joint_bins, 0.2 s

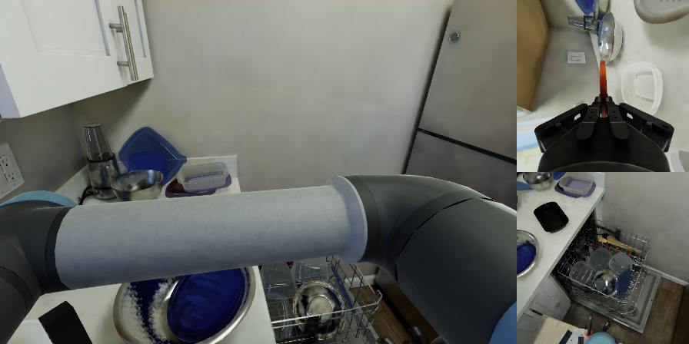R joints -95 -46 45 25 133 287, 101 805 207, 74 60 -31, -23 -20 -95, 6. Camera -174 526 534, 88 -25 -41, -27 -96 1

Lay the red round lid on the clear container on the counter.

128 128 128 128 128 128 1
